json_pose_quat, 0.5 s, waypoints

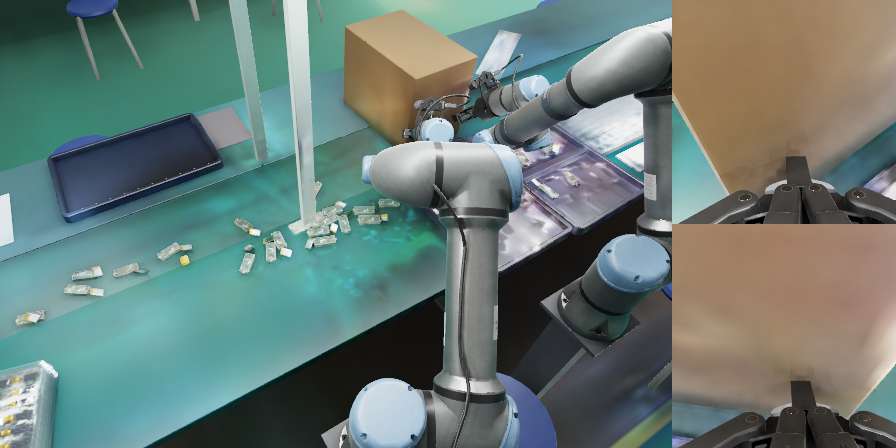R 690 -454 81, 71 12 -69, 17 -99 1, 0. L 685 -303 76, 66 -43 -62, -54 -84 0, 0. Camera -161 495 956, 56 -33 -76, -50 -87 0
{"right": {"position": [0.690, -0.454, 0.081], "rotation": [0.030, -0.917, -0.078, -0.390], "gripper": 0.000}, "left": {"position": [0.685, -0.303, 0.076], "rotation": [0.122, 0.862, -0.255, 0.421], "gripper": 0.000}}

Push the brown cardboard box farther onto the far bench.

{"right": {"position": [0.698, -0.455, 0.081], "rotation": [0.031, -0.918, -0.078, -0.389]}, "left": {"position": [0.688, -0.302, 0.073], "rotation": [0.121, 0.862, -0.255, 0.421]}}
